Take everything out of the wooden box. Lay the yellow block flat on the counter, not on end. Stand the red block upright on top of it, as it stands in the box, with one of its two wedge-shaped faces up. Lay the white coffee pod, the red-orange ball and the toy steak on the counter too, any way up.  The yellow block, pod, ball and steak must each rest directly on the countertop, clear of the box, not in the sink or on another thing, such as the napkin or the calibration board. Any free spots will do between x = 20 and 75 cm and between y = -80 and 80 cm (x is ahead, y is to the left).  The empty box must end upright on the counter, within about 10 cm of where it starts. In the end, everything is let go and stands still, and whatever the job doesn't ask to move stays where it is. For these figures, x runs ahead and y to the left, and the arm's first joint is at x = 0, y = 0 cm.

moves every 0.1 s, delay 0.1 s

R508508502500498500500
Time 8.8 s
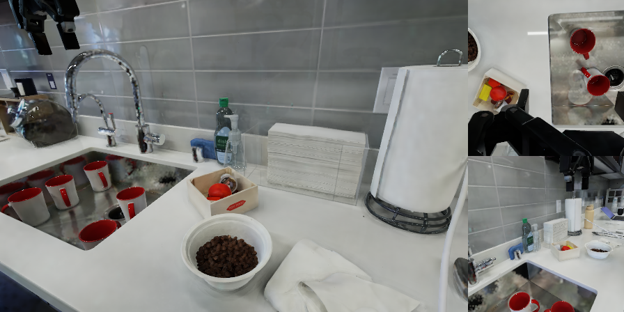C524 R425502359507600499413507548087e399435242

R515515503500495500500
R526525506500492501500
R534531507500490501500
R538533508500489500500
R539534508500488500500
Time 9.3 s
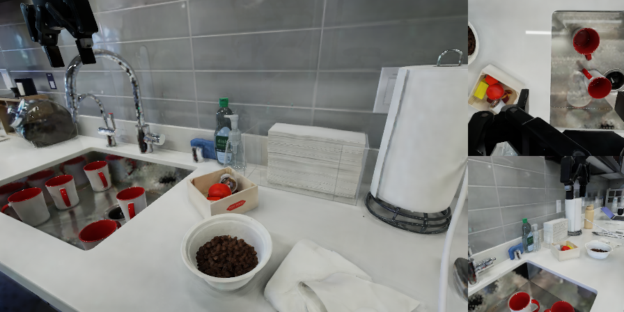C524 R431509360505600499409505542087e401434244

R539534508500488500500
R540534508500488499500
R540534508500488499500
R541534508500488499500
R540533508500488500500
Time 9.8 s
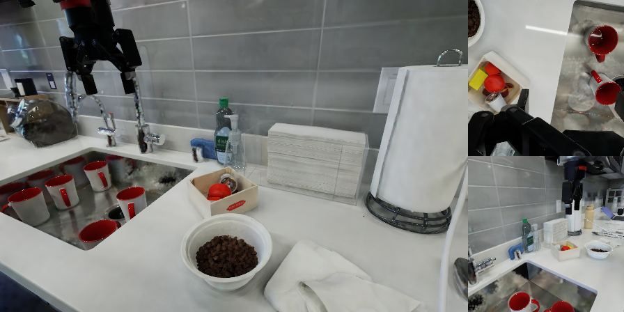C524 R443522363504600500404504529087e405430251

R541534508500488500500
R541534509500488500500
R541534509499488499500
R541535509499487499480
R541535509499487499480
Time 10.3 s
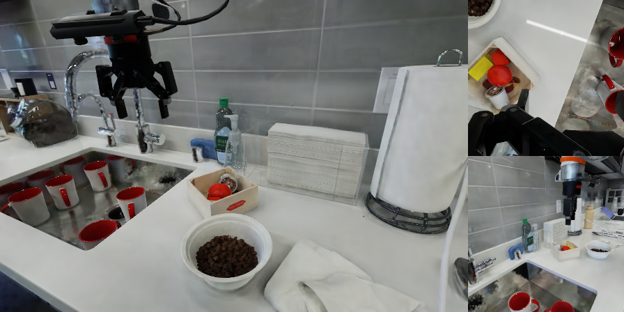C524 R456535365503600500401503515086e411427262

R541535509500487499483
R542534509500488499493
R543533510500488499500
R544533510499488499500
R544533511499487499500
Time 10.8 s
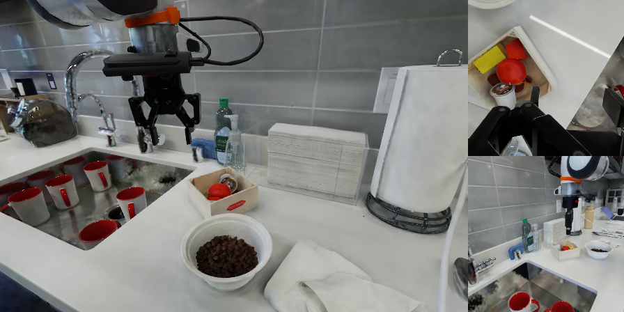C524 R468548367502600501400502501068e418425274

R545533512499487499500
R544533512499488500500
R534524510499491500500
R530522511500492500500
R525520511501492500500
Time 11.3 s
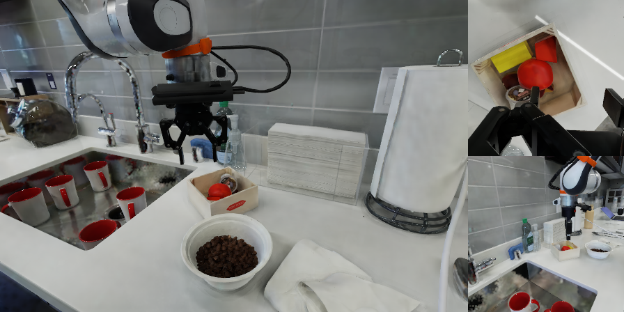C524 R481560369501600499401501487068e427426288

R523519510501493501500
R522517509501494501500
R520515508501494501500
R517510508501496500500
R513509507502495500500
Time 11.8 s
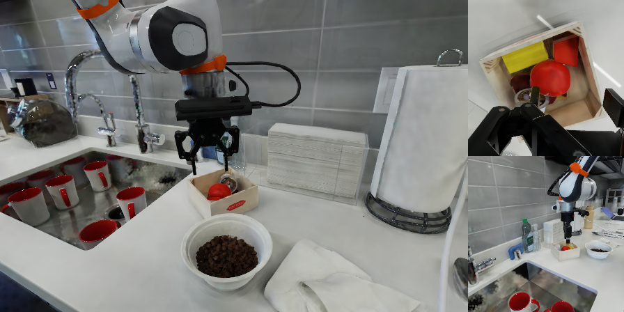C524 R486567370501600499402500479068e431428296

R510508507502495500500
R509508505502494500500
R509508505502494501500
R509508505502494501500
R509507505501495501500
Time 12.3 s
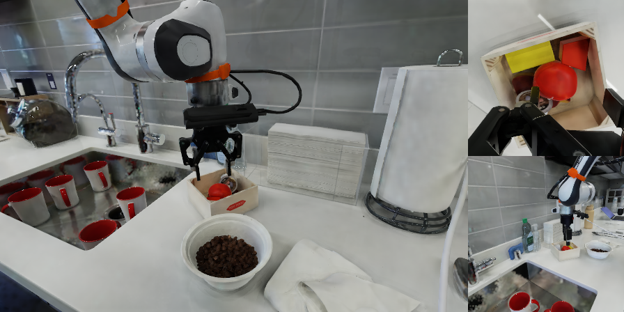C524 R488571371500600499404500472068e433430300

R508504505501497500500
R507501506
R506499506
R506499506
R506498505
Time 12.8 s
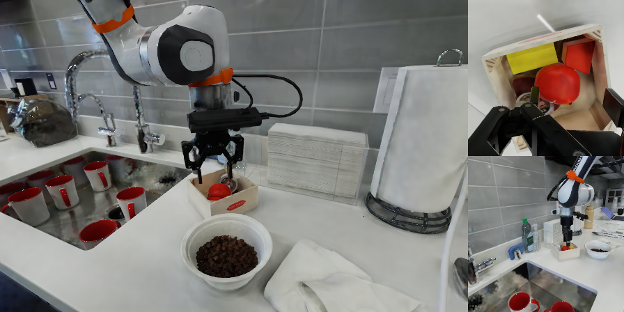C524 R488572371500600498405499470068e434430302

R505499504
R503500503
R501500502
hold
hold
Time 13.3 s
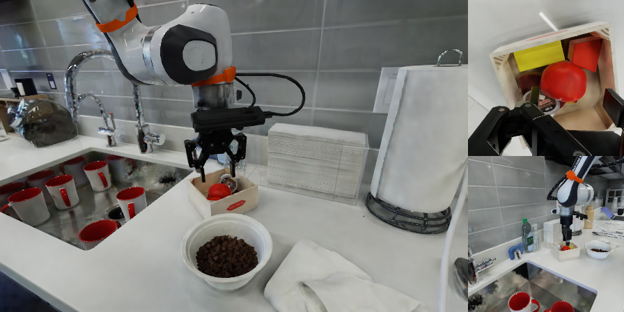C524 R490572372500600500405500469068e434431302

hold
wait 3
R501507502
R502515504500499500500
R502523504
R502529503
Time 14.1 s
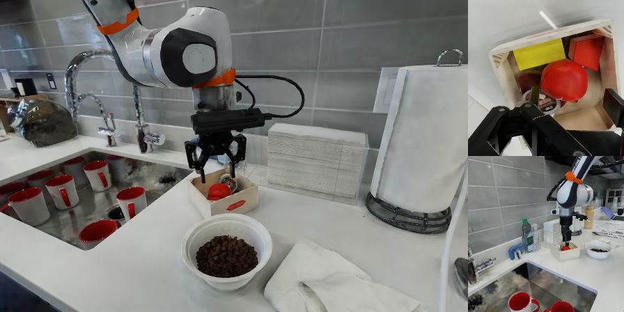C524 R490574373500600500405500469068e435431303

R502528502
R502525501
R502518501
R502512502
R501507502
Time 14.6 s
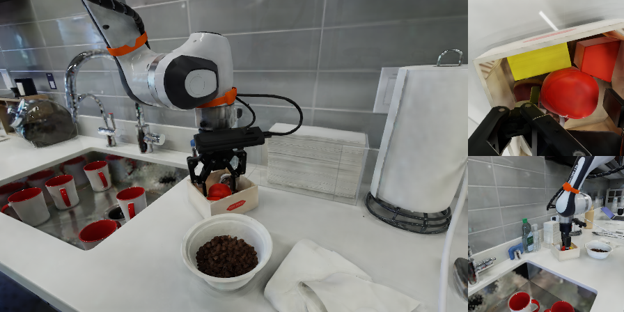C524 R490583373500600500405500468068e438435310

R501504502
R500503501
R500502501
R500502500500500500460
R501501500500500500460
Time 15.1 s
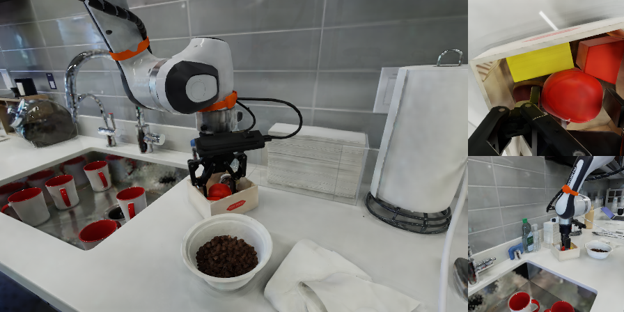C524 R490584373500600500405500468065e439436311

R501501500500499500460
R500501500500499500460
R500501500500500500460
R500501499500500500460
R500491500500500500460
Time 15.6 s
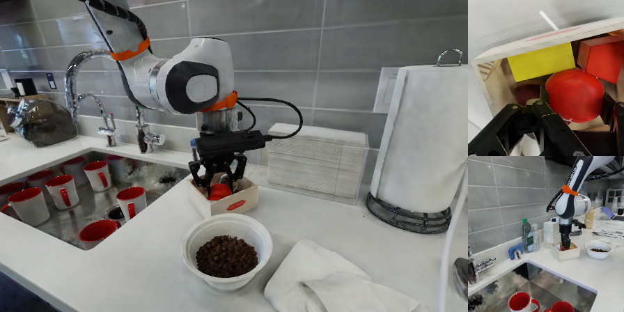C524 R490584373500600500405500468050e439435311

R500481500
R500465499
R499449498
R497445496
R497446493
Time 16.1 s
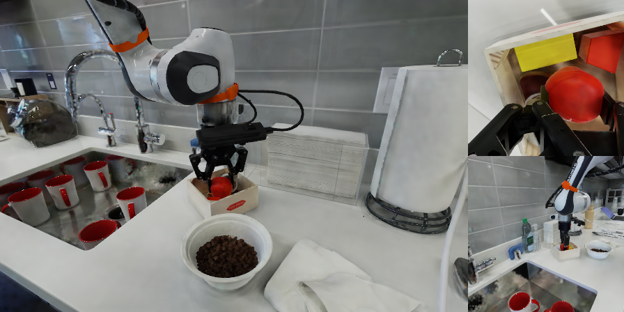C524 R491577376500600501405500468050e437434308

R498461490
R498475488
R499486488
R499492488497501499490
R499493488497501499490
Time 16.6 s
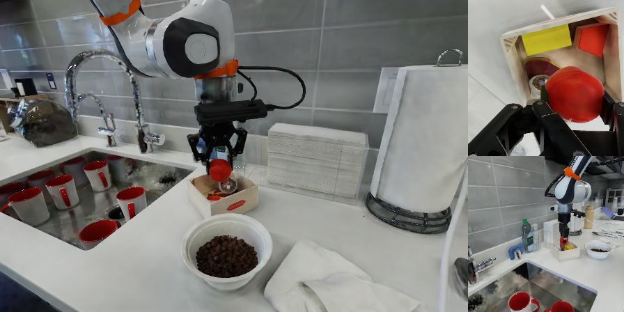C524 R491569376499600503406500467050e434430302

R499493488497501499490
R498492490
R497493493
R496495496
R497497499
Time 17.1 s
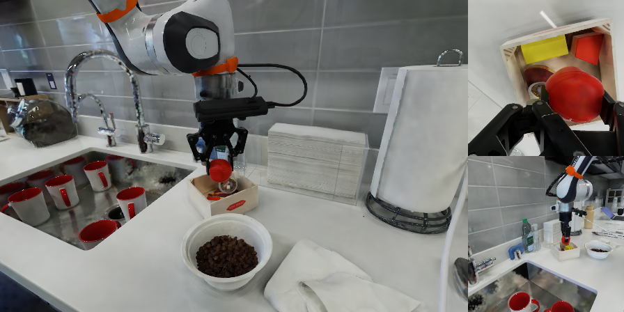C524 R491567373500600500405500468050e434430300

R498500501
R499501501
R500502501
R501502501
R501501502
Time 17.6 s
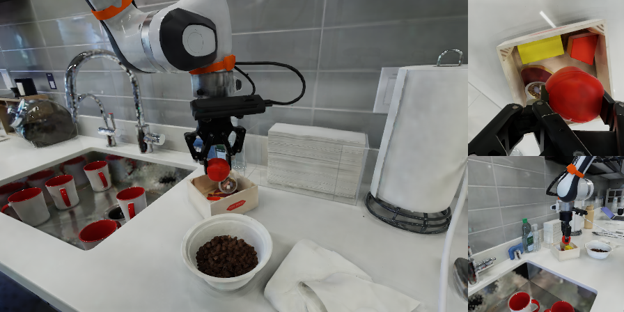C524 R490566373500600500405500468050e433429299

R501501502
R501501502
R501501502
R502501501
R502501501
R497501509500497500490
R492501516500493500490
R485501528500487500490
R480502537500482500490
R483503533500484500490
R482504535499483501490
R482504536499481501490
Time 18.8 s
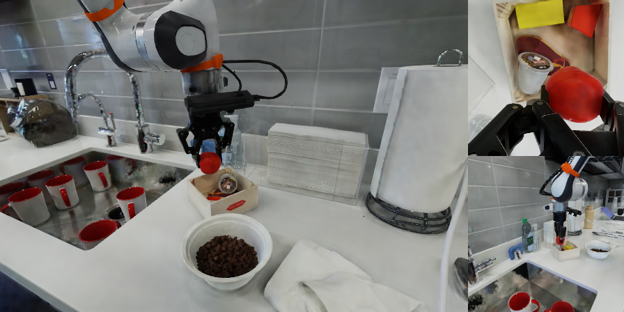C524 R483566382501600501411501455050e432430302

R485503532499483501490
R483506535499481501490
R482509537499479501490
R484522534499480501490
R487532529499483501490
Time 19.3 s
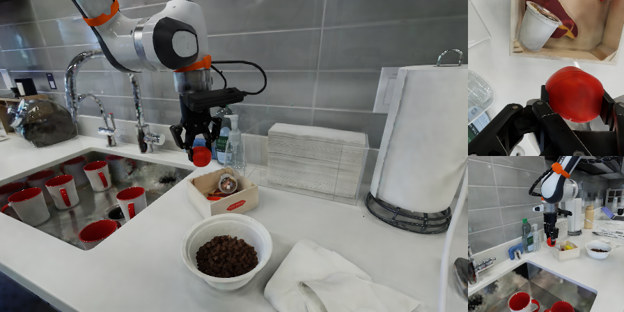C524 R476567394501600501422501437050e432432308

R492534522499487501490
R498534516500491500490
R501531513501493500490
R502526510501494500490
R502522509501495500490
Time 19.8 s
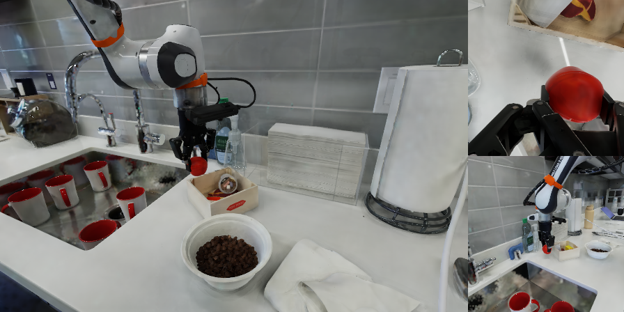C524 R473577398500600499430499429050e435437316

R502515509502496500490
R501513509502497500490
R501512508502497500490
R501512508502497500490
R501513508502497500490
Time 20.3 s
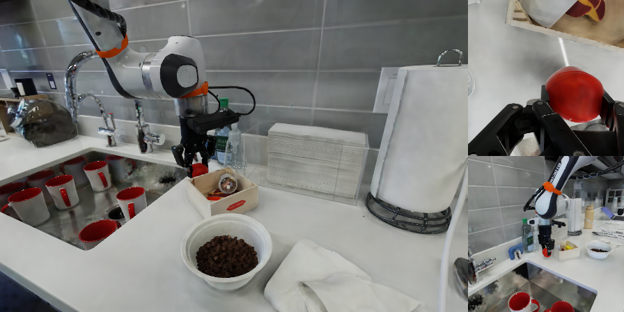C524 R473582398500600498431499428050e436439320

R501514508502497500490
R501512508502498501490
R500510508502498501522
R500507508502498501522
R500505508502498501522
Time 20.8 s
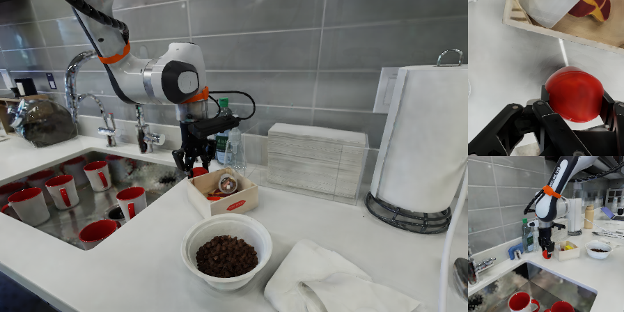C524 R473585399500600498431499427056e437441321

R500504507502498501515
R500504507502498501507
R501505505
R501504503
R501503502
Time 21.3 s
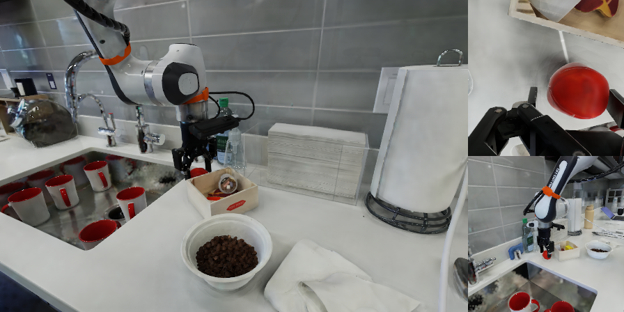C524 R473586400500600499433500426072e437441322

hold
hold
R498499500
R498499500
hold
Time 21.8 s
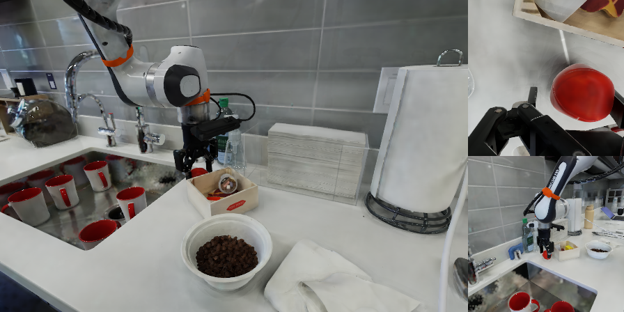C524 R473586401500600500433500426072e438442322

hold
hold
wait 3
R500486499
R500474499
R503453495
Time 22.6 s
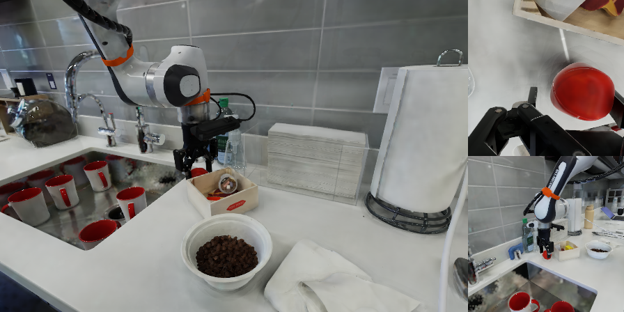C524 R473586401500600500433500426072e438441321

R505436489500501499500
R514443477501509497500
R523457466502516495500
R528477455502521494490
R530491451501523494490
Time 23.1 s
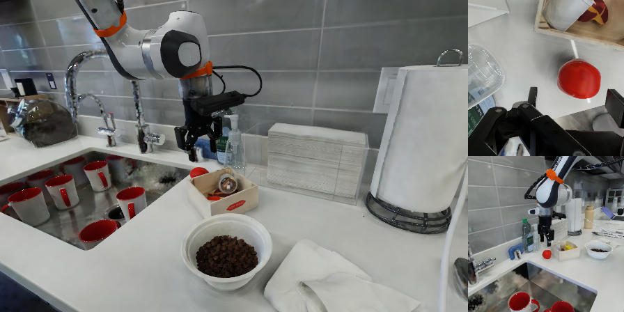C524 R479569399502600504427505432071e434435312

R525497459502519494493
R522499464502517493500
R518499470502515493500
R516498473502514494500
R513498476502512495500
